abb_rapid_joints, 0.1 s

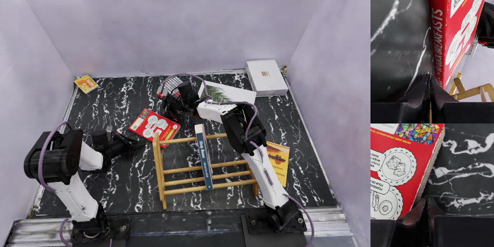R joints 31 142 104 1 -37 -26, 476 93 19, 23 84 -49, 97 -24 3, 0. L joints 2 106 24 45 36 -67, 335 188 12, 66 -57 -49, 38 -30 87, 0. Camera -119 4 830, 56 -1 -83, -4 -100 -2
T_ROB_R: MoveAbsJ [31.4,142.3,104.3,1.0,-37.3,-26.0], vmax, fine, tool0;
T_ROB_R: g_MoveTo 0.0;
T_ROB_L: MoveAbsJ [1.7,106.2,24.1,44.8,36.1,-66.8], vmax, fine, tool0;
T_ROB_L: g_MoveTo 0.0;

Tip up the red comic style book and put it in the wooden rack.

T_ROB_R: MoveAbsJ [32.1,141.9,101.5,1.9,-35.6,-24.1], vmax, fine, tool0;
T_ROB_L: MoveAbsJ [0.2,108.4,27.2,44.3,34.6,-67.6], vmax, fine, tool0;
